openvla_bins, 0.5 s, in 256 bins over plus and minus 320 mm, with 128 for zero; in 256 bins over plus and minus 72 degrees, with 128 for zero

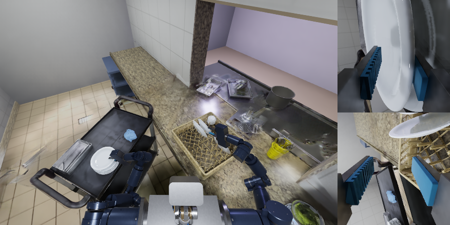R 322 141 1099, -47 -19 87, 26 90 34, 40. L -453 369 1116, -83 24 50, 52 67 53, 27. Camera 1181, -3 -70 -71

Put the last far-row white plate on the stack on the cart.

128 128 128 128 128 128 110 129 127 127 125 138 118 70
